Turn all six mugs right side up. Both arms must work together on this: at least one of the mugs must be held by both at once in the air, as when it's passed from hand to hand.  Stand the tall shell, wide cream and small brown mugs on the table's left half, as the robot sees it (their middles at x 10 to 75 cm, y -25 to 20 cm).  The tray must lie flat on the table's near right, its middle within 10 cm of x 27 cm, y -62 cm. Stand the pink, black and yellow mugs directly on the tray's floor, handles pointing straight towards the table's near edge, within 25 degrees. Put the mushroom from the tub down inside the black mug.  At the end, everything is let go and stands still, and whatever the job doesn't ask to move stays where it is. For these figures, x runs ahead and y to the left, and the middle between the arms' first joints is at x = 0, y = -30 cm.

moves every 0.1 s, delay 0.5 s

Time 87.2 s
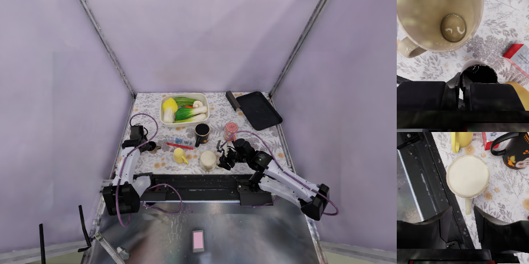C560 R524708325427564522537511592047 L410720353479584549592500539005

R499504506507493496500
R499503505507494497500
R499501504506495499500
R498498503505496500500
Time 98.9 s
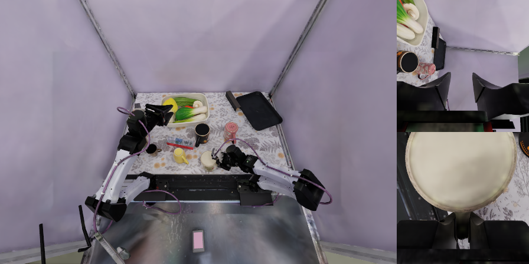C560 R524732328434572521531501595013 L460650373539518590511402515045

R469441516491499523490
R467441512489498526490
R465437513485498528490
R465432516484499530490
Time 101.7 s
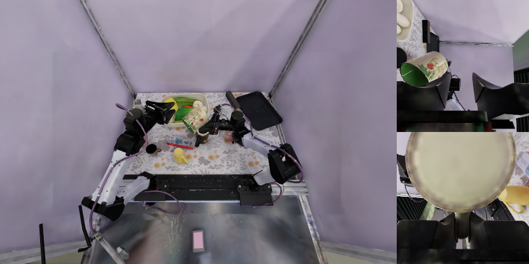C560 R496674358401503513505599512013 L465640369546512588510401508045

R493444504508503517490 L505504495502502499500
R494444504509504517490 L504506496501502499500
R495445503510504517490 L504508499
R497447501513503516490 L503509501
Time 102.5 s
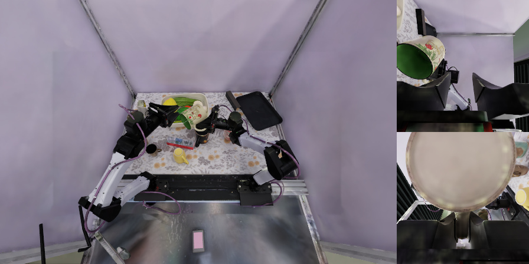C560 R492670361402496518495600494013 L470639363553509584510401505045

R500453497517501512490 L500507504
R502462496515501511490 L501507503
R503474495512501508490 L500503502
R503484495508500505490
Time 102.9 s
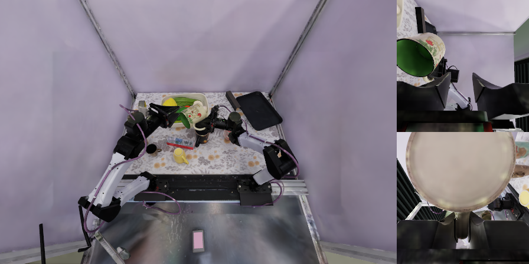C560 R492669362402495519493599491013 L470639363554509584510401505045

R503490496505500503490 L499498500
R502493497504500502490
R502495498
R501497499
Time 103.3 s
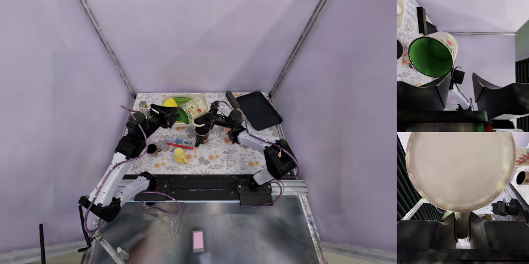C560 R491660363403486519486599501013 L471641363554510584511401505045

hold
hold
hold
L505500507501499498500
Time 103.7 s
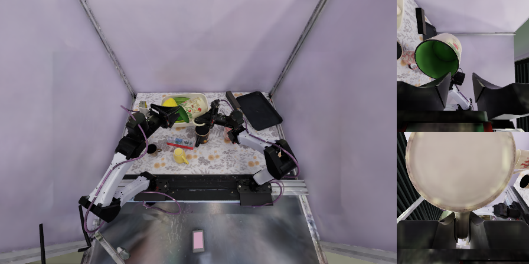C560 R491657362403482519483598505013 L470641363554509584510401504045

L510498513503498496500
L516498518504498496500
L518497519504498496500
L514498516503498498500
L511499514502498498500
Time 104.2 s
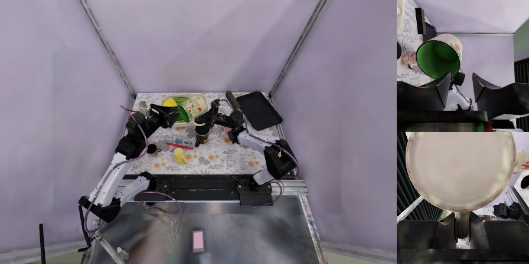C560 R491657362403481518482598506013 L470640363554509584510401504045

L509499511
L509496509502499498500
L510499509
L508500507
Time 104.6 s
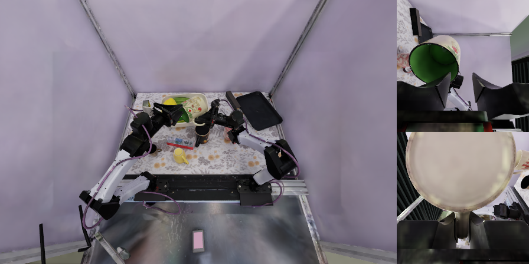C560 R491657362404481518482598506013 L474640366553505585507400501045

L507500506
L507499505
L508500506
L508501506
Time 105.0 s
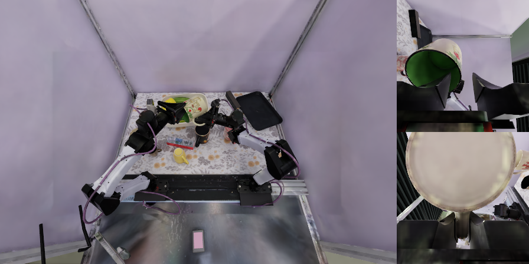C560 R491657362404481518482598507013 L478642371552504585506400501045

L506501505
L504499503
L503498502
L503499501
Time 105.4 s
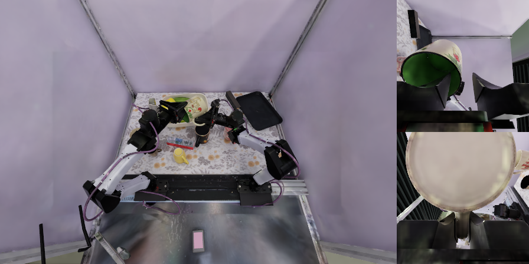C560 R491657362403482519482598507013 L479642372552504586506400501045

L503499501501501500460
L503500501501501500460
L502500501500501500465
L502499500500501500493
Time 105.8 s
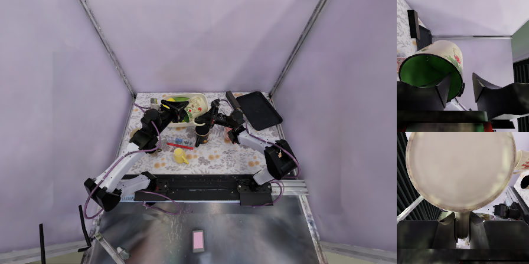C560 R491657362403482519483598506013 L480643373551504586506400501045

R500502499 L501500500500500500493
R500502499 L501500500500500500493
R500502499
hold
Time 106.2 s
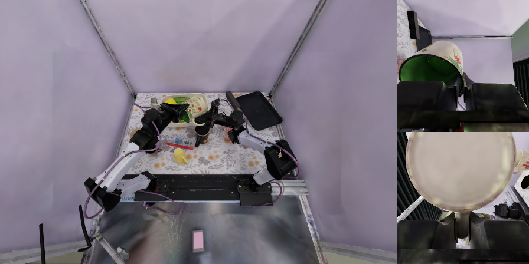C560 R491656362404481519482598506013 L481643373551503586506400500007

R500502499
R500502499
R500502499
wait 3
R499508500498500498535 L499490498502500498493
R499514502495499497535 L498480497505500495493
R498518502493499496531 L497474495507500494494
R496526505487498494500 L495463492511501492495
R511529503486498494500 L495462492511501492495
R526531500485498494500 L495463492511501492495
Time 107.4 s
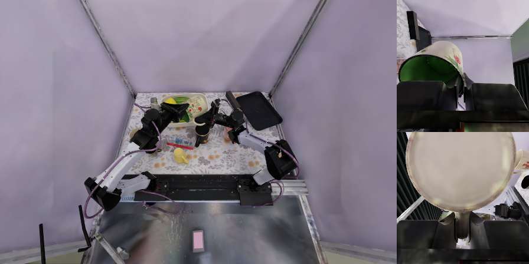C560 R491656362404481519482598506015 L481643374551503586506400500007

R539534498485498494500 L495463492511501492495
R542540501487501488500 L481466501509496498495
R538546504488503483500 L467470510507492503495
R524545506486502484500 L467470509507492504495
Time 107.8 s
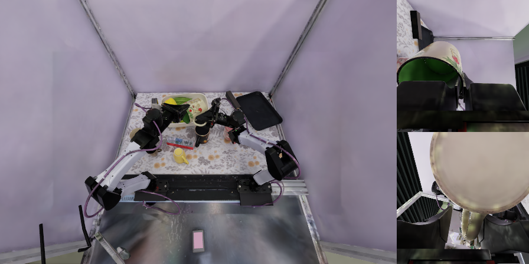C560 R492655361404480518482597513048 L481644374550506586507400503006

R519549508485503483500 L464474521506489508495
R514555510482503481500 L470477527505489509494
R513563513479504479500 L475469529506491508495
R515563513479505479500 L472462531508491507495
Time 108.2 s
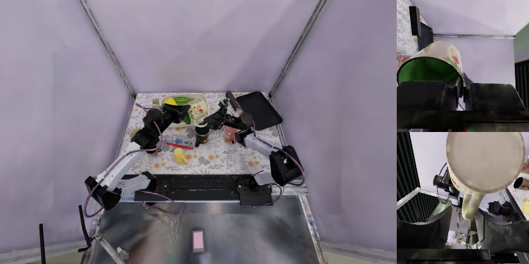C560 R502657359403481518485597520048 L482645373553507585506400505006

R516560512480506479500 L469458530509491506495
R516556510481506480500 L468457530510491506495
R517555509482507480500 L467461530509492507495
R518556508482507480500 L465466530507492508495
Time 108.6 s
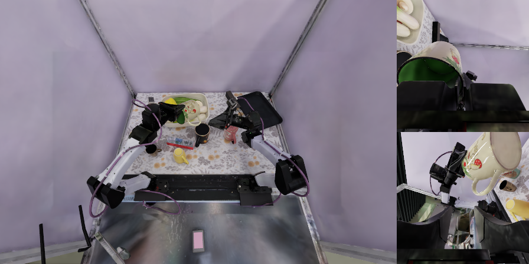C560 R509658359403489522496595532048 L474653381542524588520403516006

R520557507482508480500 L463469531506492508495
R515551505480506484500 L472464521509494505495
R515550503480506485500 L472466519508495505495
R516549501481506485500 L470468518507495506495
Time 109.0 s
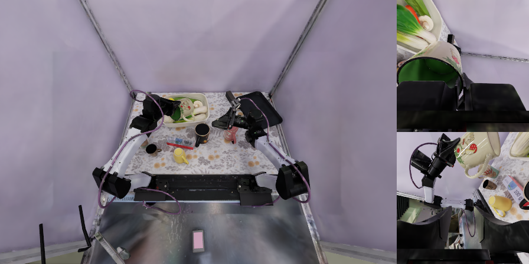C560 R513664361404500528511593536048 L467657390533535588529408526006

R519549501482508484500 L464471524505494507495
R516544499481507487500 L468468521507495506495
R516544498482507487500 L467473519506496506495
R517545498482507487500 L466476516504496507495
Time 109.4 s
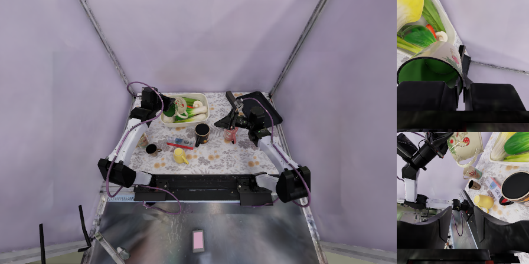C560 R518670364408513536528587541048 L458663399521547586538415537006

R519547499483507485500 L461478519503496508495
R517544497482507488500 L466475518504496506495
R517544496482507488500 L465479515503497506495
R518545495483507488500 L463482513502497507495
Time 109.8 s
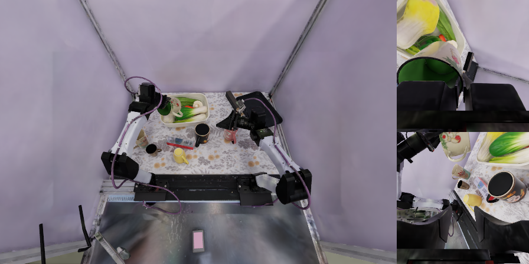C560 R522674365412522542541580544048 L450667405513556582542422546006

R519546495483508486500 L458485513500496508495
R517544494482507488500 L462483512502497507495
R517545494482508488500 L461486510500497506495
R518545494483508488500 L461488507499498506495
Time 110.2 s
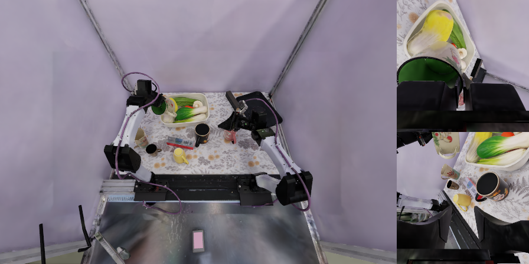C560 R526678367417529547552572546048 L441672409505564577545430555006

R520546494485509487500 L456490507497497507495
R517544492484508490500 L461487506499498506495
R518547491483508489500 L461490502498498506495
R519552491482509489500 L461493499496499506495
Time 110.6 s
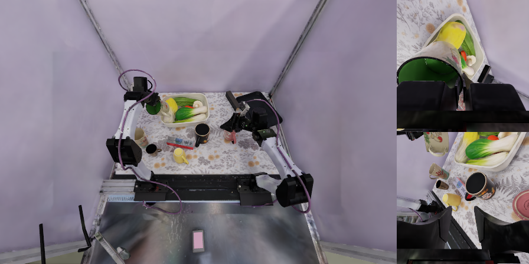C560 R529681368423535553562563547048 L431677413498572570547439564006

R520557490482509487500 L456496498494498506495
R518557488481508490500 L462493498496499505495
R520560488482509488500 L471502496493498505495
R522562489483510486500 L482511493489498505495
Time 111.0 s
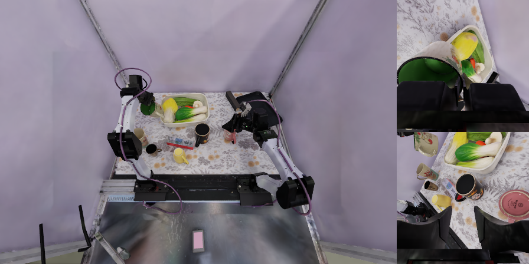C560 R533682370430538560570552549048 L421683415493578562547448571006

R521561489483510487500 L488509494489499505495
R522561490485511486500 L495515493487498506495
R522560490486511486500 L502517490486498507495
R520558490487510487500 L507514489487498507495
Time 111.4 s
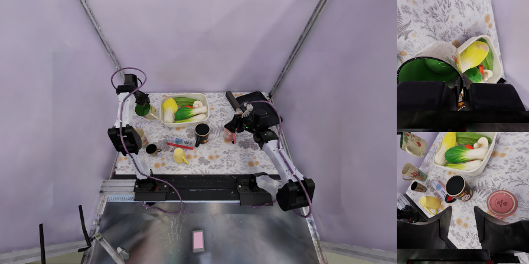C560 R537684372437541566578541548048 L411689416489584553547458578006

R519556491488510487500 L508515488487497507495
R518555492488510488500 L504514487488496507495
R516554491487509489500 L498511486489496508495
R515552490487509491500 L495507486491496508495
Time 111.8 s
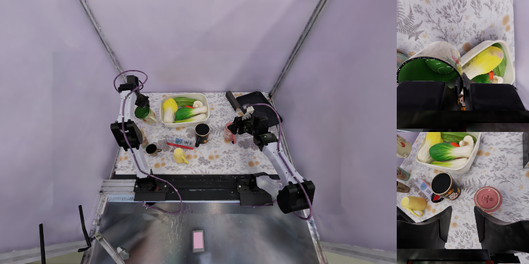C560 R543689373449545573586528543048 L409699416486591539546471584006

R513549489485507494500 L493498487494497507495
R512549488485507495500 L491495489496497506495
R510549487485507495500 L490494489497498505495
R510551486484507495500 L489496488497498505495
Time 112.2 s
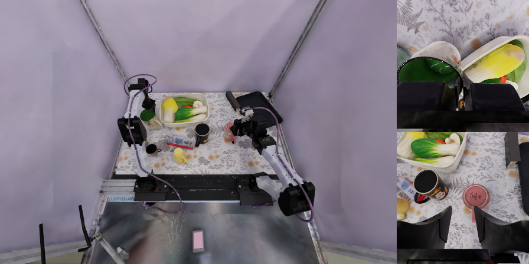C560 R547694374459546579591513539048 L415710415482595526548485586006

R509551485484506496500 L489498488497498504495
R509549485484506496500 L490501488497498504495
R509550485484506497500 L490501488497499504495
R508550485483506497500 L490500489497499504495
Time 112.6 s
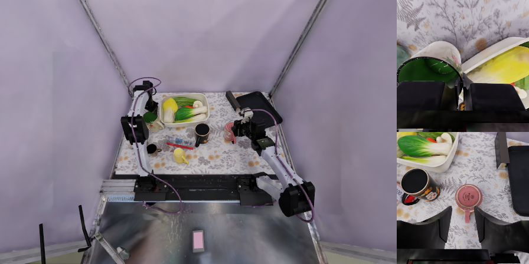C560 R550695375466545583593504536048 L416715414479595521547491588006

R507549485483505498500 L490497489498499504495
R505548484482505499500 L490493489498499504495
R504547483482504500500 L491492489498499504495
R503548483481504501500 L491489488498499504495
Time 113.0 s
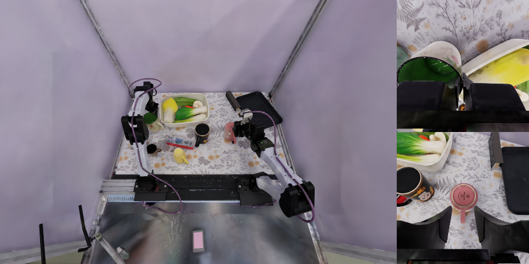C560 R552697376471544585594499534048 L416717414478596520546492588006

R503548482481504501500 L491489489498499504495
R503548482481504501500 L490489488498499504495
R502544483482504501500 L491489488498499503495
R501533486485503501500 L492489489498499502495
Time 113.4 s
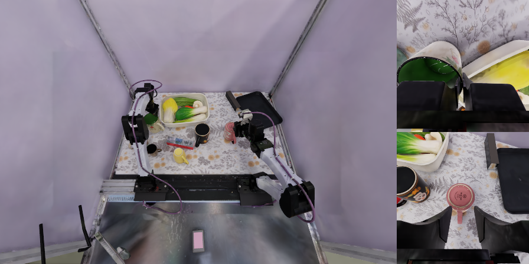C560 R553697376473544586595495532048 L416720414478596520546493588006

R501520489489502501500 L495488491
R501510493494502501500 L498487494
R501505495497501501500 L498488497
R501502498 L499490500
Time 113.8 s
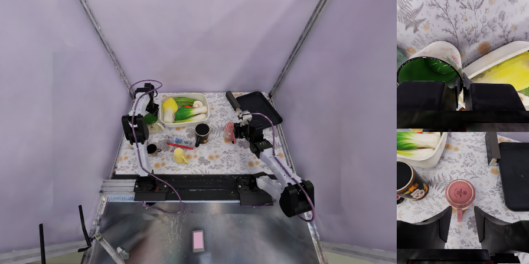C560 R553701376474546585595495531048 L416720414477595520546493588006

L499494502
L499500502
R500498501 L499503502
R500498501 L499503502
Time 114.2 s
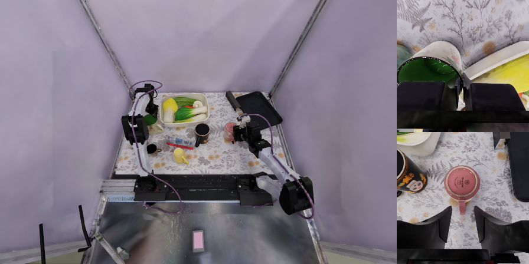C560 R553709372476556579596500529048 L415719411475595517546497589006

R500498501 L499503502
R500498501 L499503501
R500498501 L499503501
R500497501 L500503501
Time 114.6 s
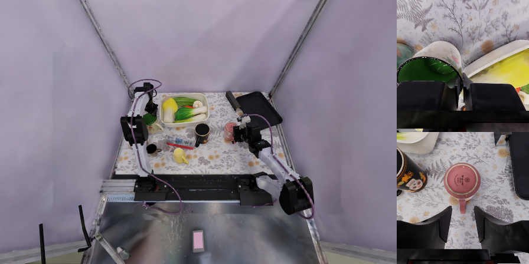C560 R554710372476557578596501528048 L415716411475595518546495589006

R500498502 L501503501
R500498502 L501503501
R500498502 L501503501
R500498502 L501502501
R500498502 L501502501
R500498502 L501502501
R499513503 L501510500500499501495
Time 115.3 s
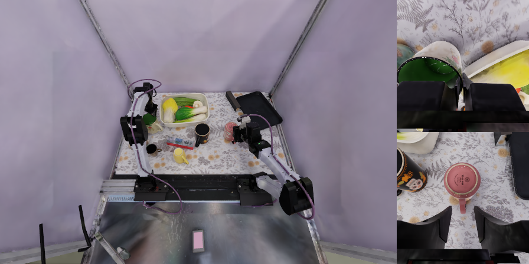C560 R554709372476557579596501528048 L414716411475595518546495589006

R498529504500499499500 L501518499501498503495
R498539504 L501523499502497503495
R497543504 L500524499502497503495
R497537506503498500500 L499515502504496503495
R495527509505498501500 L500509505505497502495
R494521512506498501500 L501511504503497501495
R493511516506499502500 L500512504502497501495
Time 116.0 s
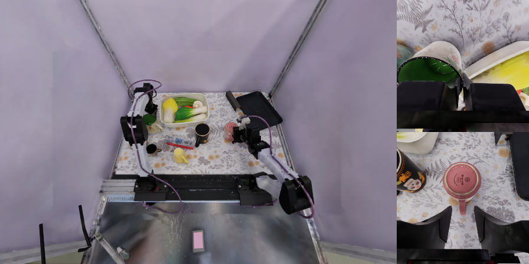C560 R554714372476557579596501528048 L414719411474595517546496589006

R493506517506499502500 L501512503502497500495
R494501513505499501500 L501512503502497500531
R495498508503499501500 L501512503502497500531
R496497504 L502512503502497500527
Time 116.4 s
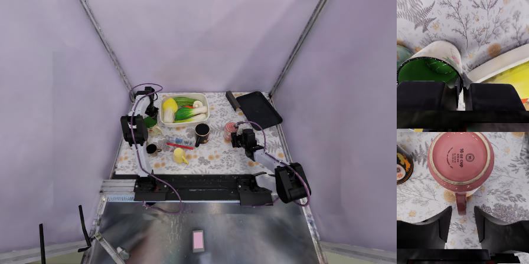C560 R554729371477561576596500529048 L414723409473595516545497589006

R497499502 L503511502
R497499501 L503509500
R497500501 L502505500
R498500500
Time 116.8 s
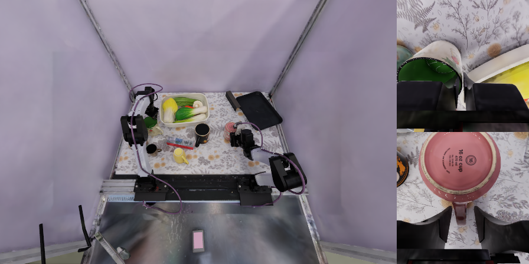C560 R553732375476558578596500529048 L414723409473595517545497589021

R498500500
R498500500 L501501498
R498499500 L501486498
L501470499
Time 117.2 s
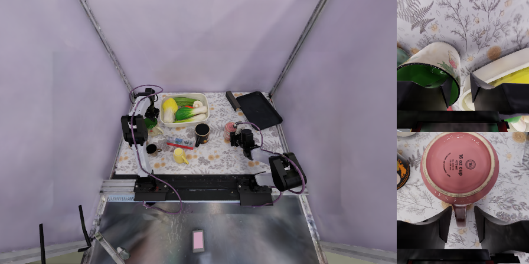C560 R553732375476557579596500529048 L414726410472594518543496590036

L501461499
L504452499502501499500
L507454492502501498500
L510455486502501497500
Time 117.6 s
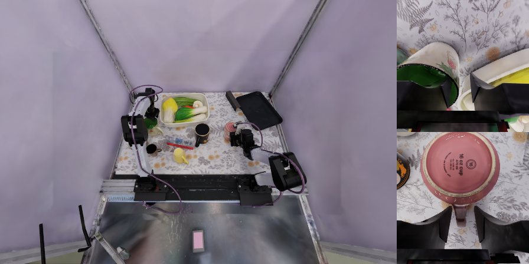C560 R553732375476557579596500529048 L414726410472594518542495591036

L520452484509501494500
L528450484517501491500
L536454482523501488500
L539460486526501487500
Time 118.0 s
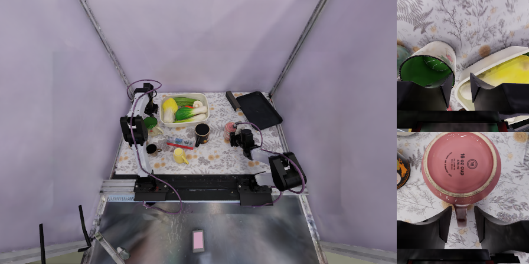C560 R552732375476557579596500529048 L414716412472594521542492591036

L540465496529500486510
L540467502529500485510
L540467504530500484508
L540464505531500484500
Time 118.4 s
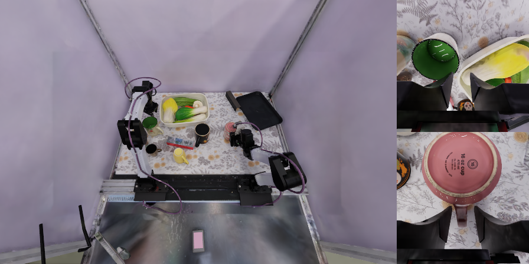C560 R552732375476557578595500530048 L418706406474593526542486590036

L541462505532501484500
L541459505533501484500
L541458505533501484500
L540458505533500484500
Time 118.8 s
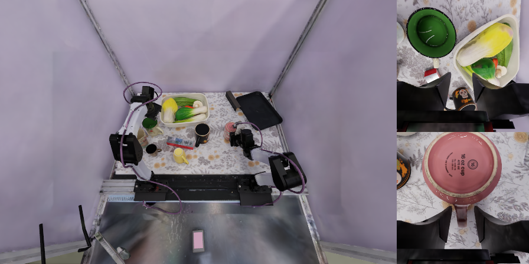C560 R552732375476557578595500530048 L427698400482588545539465585045

L538457506533500484500
L536456505533499484500
L534454505533498484500
L533452503534498484500
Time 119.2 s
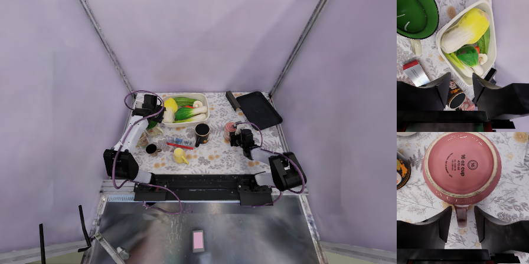C560 R552732375476557578595500530048 L439691396493573568533437571045

L532450502534497484500
L531450500534497484500
L520456503526497487500
L517457502525497487500
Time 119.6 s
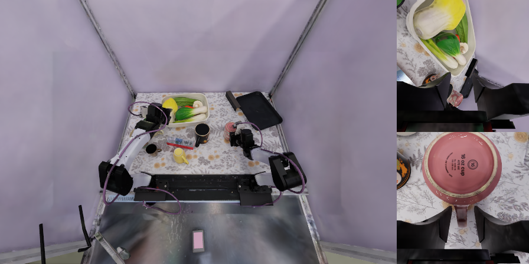C560 R552732375476557578595500530048 L451685393502553585524418551045

L514458501523497488500
L515463498522498489500
L515468497518499491500
L511470499516499492500
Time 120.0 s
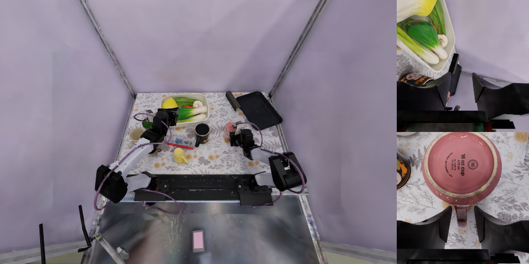C560 R552732375476557578595500530048 L462678391508530595514405528045

L509474500514499493500
L510481499512499495500
L511486499510500496500
L511489499509500497500
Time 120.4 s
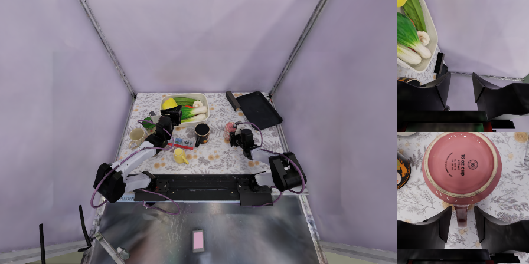C560 R552732375476557578595500530048 L467671390508512599505401512045

L510489500509501498500
L510489500509501499500
L509491500507501500500
L508493500505501501500
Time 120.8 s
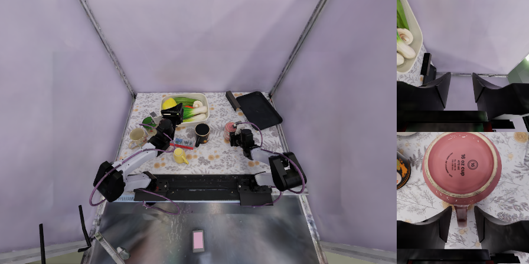C560 R552732375476557578595500530048 L470665389506500600497400500045

L506496501504501501500
L506498502503501502500
L506500502502502503500
L507501502501502503500
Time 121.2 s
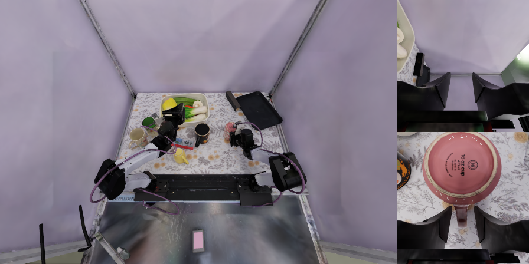C560 R552732375476557578595500530048 L472663389505493600493400494045

L506501501501502503500
L505499500501502502500
L504498500
L503498499
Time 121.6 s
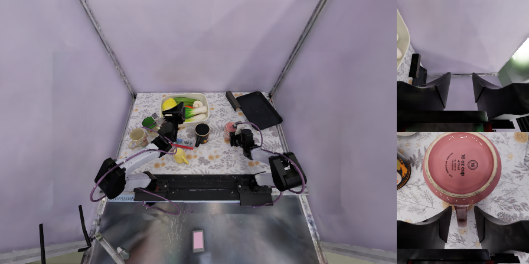C560 R552732375476557578595500530048 L472661389504491599492401491045

L503498500
L502499500
hold
hold
